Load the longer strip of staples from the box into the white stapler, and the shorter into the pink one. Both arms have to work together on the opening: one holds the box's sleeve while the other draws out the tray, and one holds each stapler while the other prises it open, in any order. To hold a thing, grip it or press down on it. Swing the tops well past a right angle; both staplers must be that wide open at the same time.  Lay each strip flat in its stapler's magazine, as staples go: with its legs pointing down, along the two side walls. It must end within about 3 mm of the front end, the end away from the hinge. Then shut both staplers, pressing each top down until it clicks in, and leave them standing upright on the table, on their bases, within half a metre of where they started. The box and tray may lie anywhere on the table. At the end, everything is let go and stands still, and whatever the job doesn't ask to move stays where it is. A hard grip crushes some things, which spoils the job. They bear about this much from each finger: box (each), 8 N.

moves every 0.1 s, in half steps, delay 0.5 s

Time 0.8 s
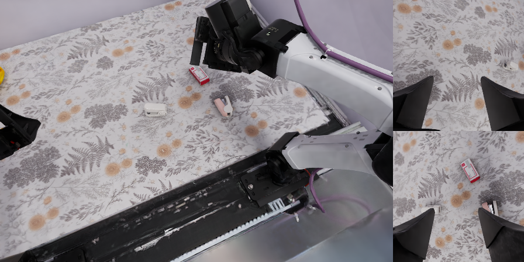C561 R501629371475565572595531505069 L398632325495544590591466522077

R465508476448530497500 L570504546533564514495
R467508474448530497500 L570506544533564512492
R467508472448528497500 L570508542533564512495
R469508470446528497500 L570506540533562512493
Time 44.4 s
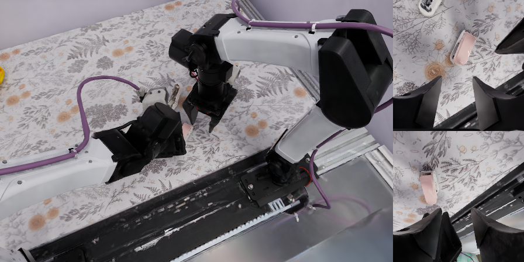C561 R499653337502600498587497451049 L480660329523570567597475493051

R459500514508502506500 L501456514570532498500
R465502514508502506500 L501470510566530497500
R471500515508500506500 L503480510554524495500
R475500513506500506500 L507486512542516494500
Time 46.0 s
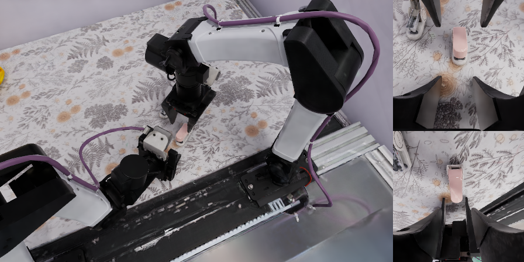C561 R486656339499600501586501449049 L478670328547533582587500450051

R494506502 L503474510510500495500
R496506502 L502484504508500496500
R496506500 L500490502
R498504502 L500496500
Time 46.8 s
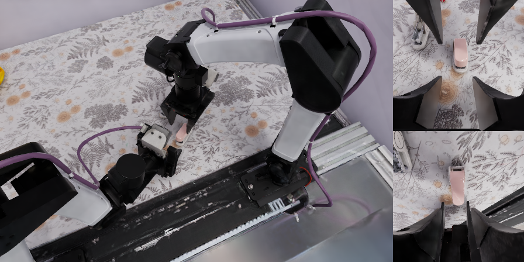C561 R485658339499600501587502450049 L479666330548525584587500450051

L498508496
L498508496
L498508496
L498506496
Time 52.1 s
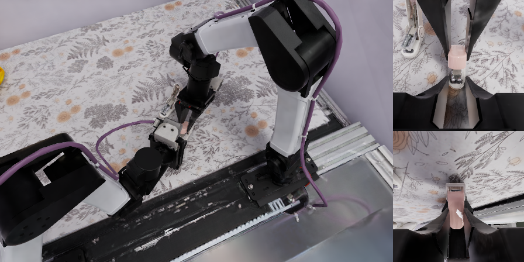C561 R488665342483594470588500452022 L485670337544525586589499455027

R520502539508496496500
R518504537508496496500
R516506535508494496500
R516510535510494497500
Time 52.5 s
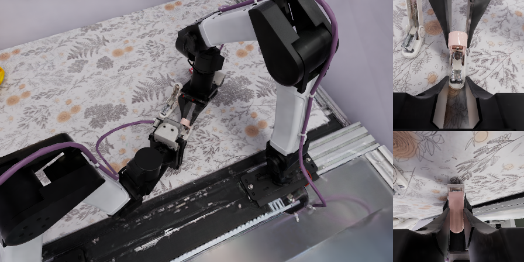C561 R490664346482593467588501452022 L484670337544525586589499455027

R516514537510494495500
R516514535512496495500
R514512533512496495500
R513508529512496495500
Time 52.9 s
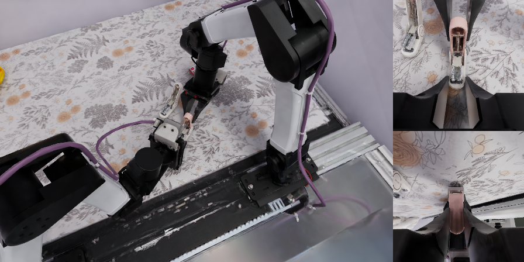C561 R491664348480592466588501452022 L484670336544526586589499455027

R511508527512496493500
R511506525512496493500
R511506525512496493500
R511506525512496493500
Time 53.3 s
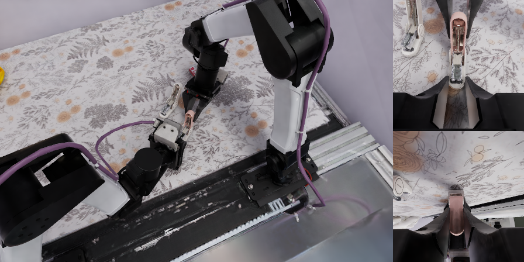C561 R492665349480591465588501452022 L484670336544526586589499454027

R509506522510496495500
R507502518508498496500
R503500512506500498500
R501498510
R502498508
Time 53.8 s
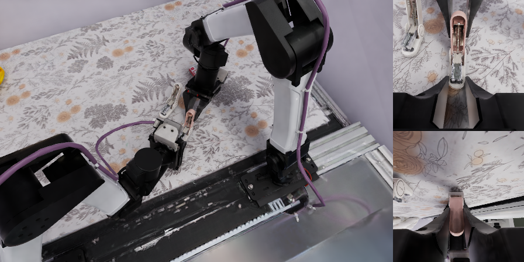C561 R493666350481592466588501453022 L484670336544526586589499454027

R500496506
R500496506
R500496504
R498496504
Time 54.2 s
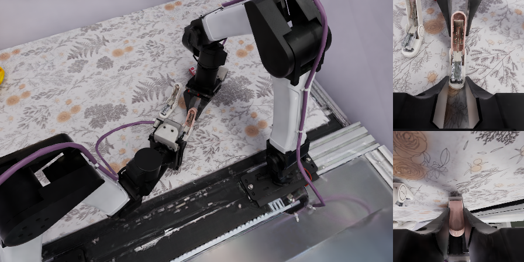C561 R493667352483593468589500455023 L484670336544525586589499454027

R498496504502502500523 L500502500500500500524
R498496504502502500523 L500502500500500500524
R494494498498502504517 L500500500500500500521
R485490481492500510500
R481488475490500509500
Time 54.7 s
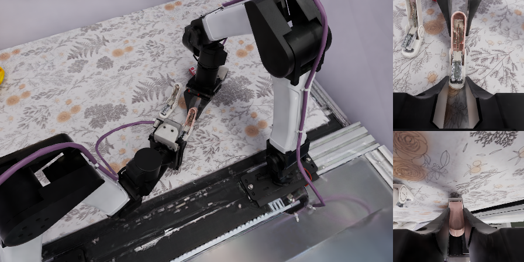C561 R494667352484593468589500455022 L484670336544525586589499454027

R483490477490500509500
R485490479492500508500
R491474484492500506500 L499492490
R497460490494500504500 L493484480
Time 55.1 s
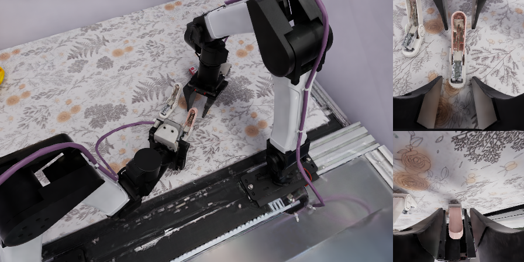C561 R496668356487596474589499454045 L484670336544526586589500454049

R502444496 L489478471
R504434504 L488470469
R507434512504494500500 L485462479
R511442517506488498500 L478458491
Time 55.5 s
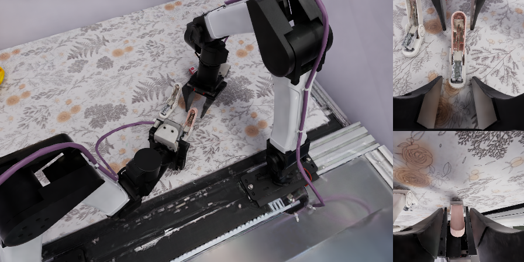C561 R495667355484595472589501454045 L484670336544526586589500454049

R511454529514476499500 L461454514500496496500
R514466539522468497500 L448452531500494496500
R516480533520472495500 L456466530
R518492535520472493500 L454476530500498500500
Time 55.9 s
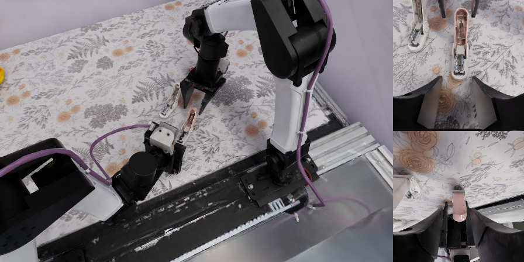C561 R493661355483594471589502454045 L481668333544526586589501455049

R520498537520472493500 L455482528498500502500
R518500543522470493500 L446480535500500502500
R516504549524468493500 L434474545502498500500
R515508553524466493500 L438474547502500500500
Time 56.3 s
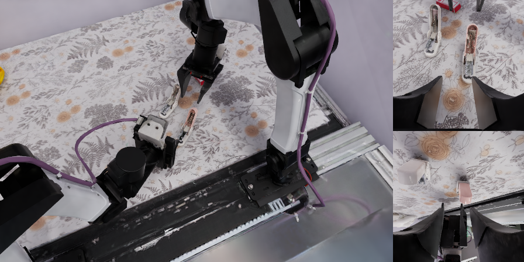C561 R492653359482595476592508462045 L475660335540523589591499459049

R513512555524468493500 L444480543502502500500
R511516561526466493500 L446488547502502500500
R511518565528468493500 L449490552506502498500
R511518569528468495500 L451490556508504496500
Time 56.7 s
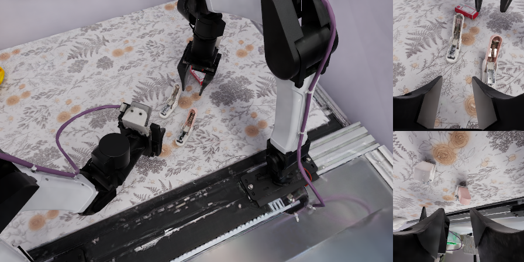C561 R493651364484597484596511474045 L466657342535523591593499464049

R510518577532464496500 L478490545508506496500
R508520586536460496500 L502486530508510496500
R505522592540456496505 L521478519510512497500
R505524600544456496505 L525474517510510495500
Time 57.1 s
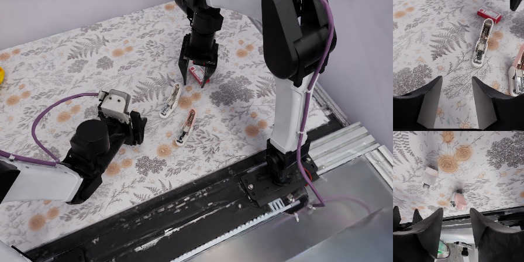C561 R494650369486599492599513489045 L453656348530524592595500469049

R505526604544454496500 L523474517510508495500
R503528608546454496500 L523474517510508495500
R503532608544454496500 L519478515508506496500
R503536606544456496500 L514490509504506498500
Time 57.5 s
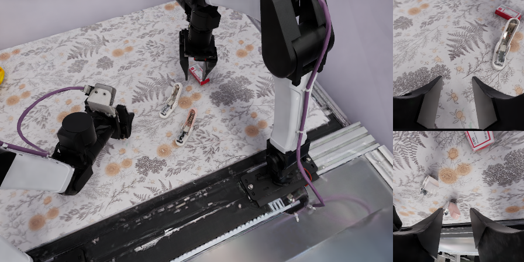C561 R494651375486599501599513508045 L445658353527525593596500472049

R506534584534468496500 L506498502
R508542571530472494500 L502504498
R511548559526474493500 L500504498
R511552555524476493500 L498504500
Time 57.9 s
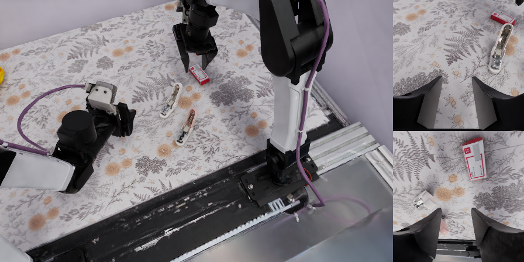C561 R494652386483597515594512531049 L447656354529522593595500470049

R512544547520482495500 L498504500
R512542539514490495500
R511540529510496497500
R511542523508498496500
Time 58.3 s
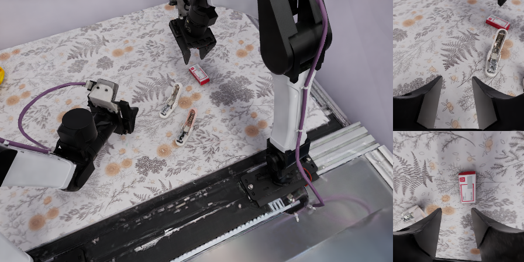C561 R493653395478594527587507548049 L448655355532520593595499468049

R513546517506500496500
R513546517504500496500
R513546517504502496500
R513538519504502496500
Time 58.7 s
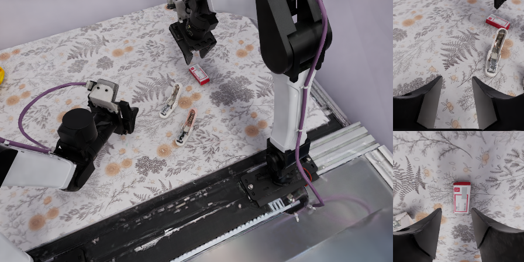C561 R493657399476592531583503556049 L448655355532520593595499467049

R511534517504502496500
R511530517
R511528517
R513530515
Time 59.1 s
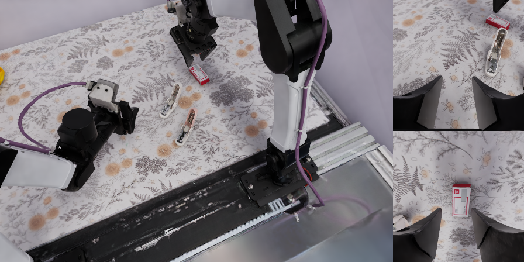C561 R493660399475592532582502557049 L448655355532520593595499467049

R513530513
R513526513
R507516510
R504502508
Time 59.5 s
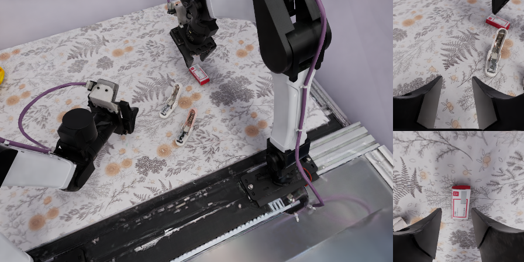C561 R493661399475591532582502557049 L448655355532520593595499467049

R500496504
hold
hold
hold
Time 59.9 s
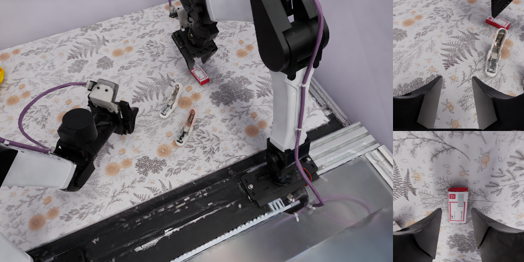C561 R495664400477592532583501556049 L448655355532520593595499467049

hold
hold
hold
hold
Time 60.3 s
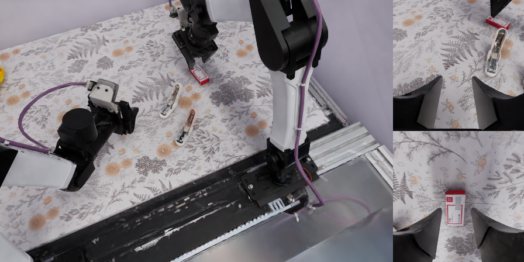C561 R495665401477591534583500556049 L448655355532521592595499467049

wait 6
R498508496500502502500
R494518496
R492520498502504502500
R490516505504504504500
R487514511506504504500
R487516511506504504500
R489518511504502504500
R490522509
R490522509
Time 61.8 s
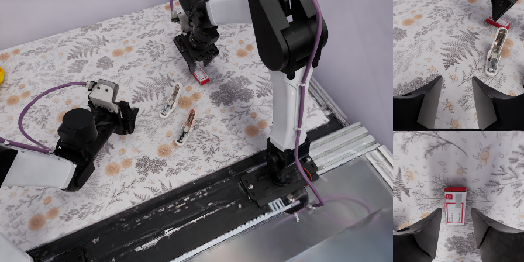C561 R496667399478592532583500556049 L448655355532521592595499467049

R490522507
R492520508
R492518506
R492520506
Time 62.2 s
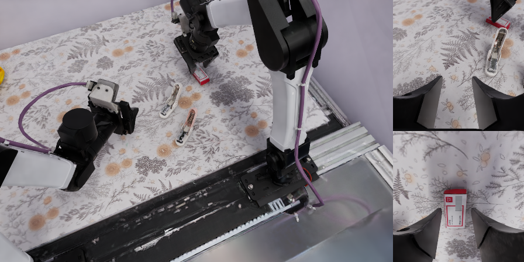C561 R496669399478592533583500555049 L448655355532521592595499467049

R492520504
R494520504
R494518502
R494510502
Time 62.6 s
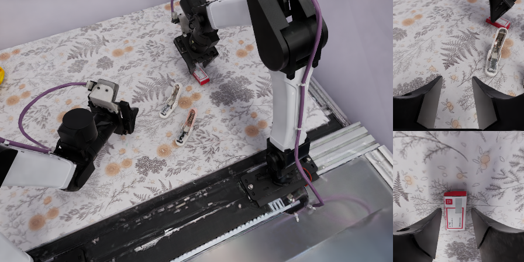C561 R495669400477591535583500555049 L448655355532521592595499467049

R494502502
R496498502
R496496500
R496498500
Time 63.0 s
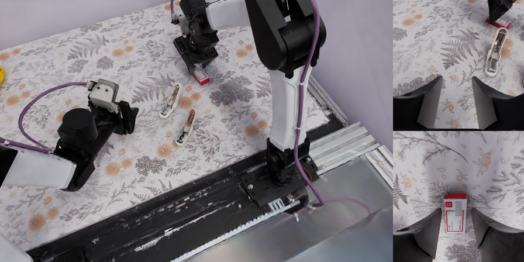C561 R495671400477591534583500555049 L448655355532521592595499467049

R498498498
hold
hold
R500498500500500500495
